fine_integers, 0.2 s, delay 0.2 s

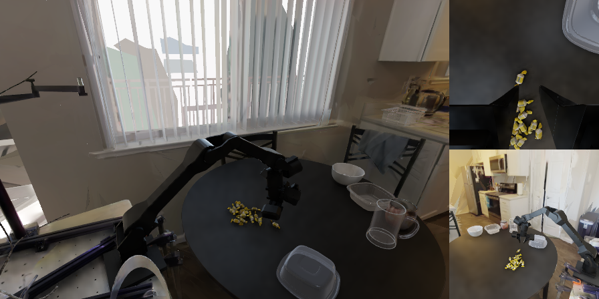R 508 -62 96, 20 -3 -98, -85 -50 -16, 28. Camera -38 -506 644, 52 76 -39, 83 -56 1
50794,-6237,9555,-26424,15272,-2907,2809

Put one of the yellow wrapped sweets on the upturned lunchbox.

51327,-4424,9220,-22257,20214,-2423,2762
